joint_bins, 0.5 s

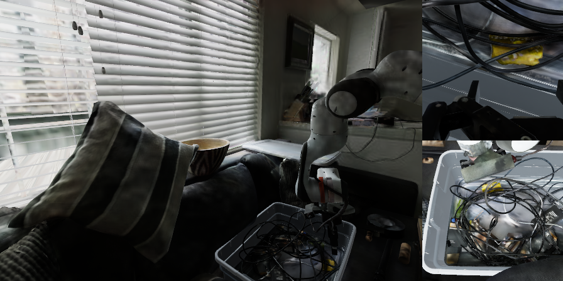R joints -3 66 -17 -115 59 154 93, 353 -198 -234, -19 16 -97, 24 -95 -21, 87. Camera 221 693 415, 66 -72 -21, -74 -67 -3

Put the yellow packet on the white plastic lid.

129 129 128 129 127 128 129 255
